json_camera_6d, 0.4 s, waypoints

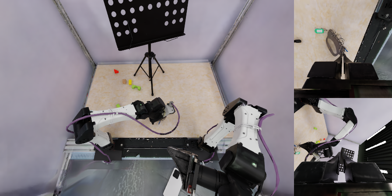R 82 185 408, -92 -17 36, -30 -30 -91, 9. L 70 138 773, 55 28 79, 27 83 -48, 2. Camera 860, -4 -48 -87
{"right": {"position": [0.082, 0.185, 0.408], "rotation": [-0.262, 0.938, -0.227, -0.299, -0.302, -0.905], "gripper": 0.009}, "left": {"position": [0.070, 0.138, 0.773], "rotation": [0.794, -0.474, -0.380, 0.266, 0.833, -0.484], "gripper": 0.002}}

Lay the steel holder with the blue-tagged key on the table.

{"right": {"position": [0.082, 0.185, 0.408], "rotation": [-0.262, 0.938, -0.227, -0.299, -0.303, -0.905], "gripper": 0.009}, "left": {"position": [0.068, 0.145, 0.778], "rotation": [0.796, -0.473, -0.377, 0.265, 0.833, -0.485], "gripper": 0.000}}
